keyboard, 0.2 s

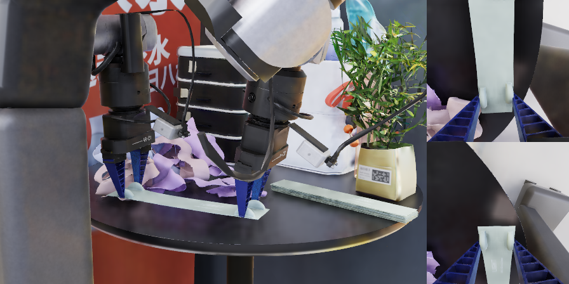R 59 281 831, -10 99 7, -44 2 -90, 48. L -151 281 935, 7 100 -2, -44 2 -90, 48. Camera 329, 0 20 98, 100 0 0

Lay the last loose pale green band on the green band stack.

R> d31 r11 w8 i2 e2 l2 x13 L> d35 r9 w15 i1 e2 l3 x12
